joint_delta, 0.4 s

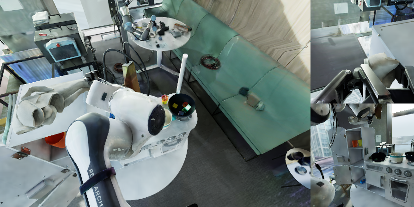R joints 11 -4 -7 -93 54 147 -140, 719 91 885, 82 48 -31, -35 0 -94, 42. Camera 298 -18 1284, 53 -19 -82, -33 -94 0

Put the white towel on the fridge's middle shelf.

R500492500490503501499460
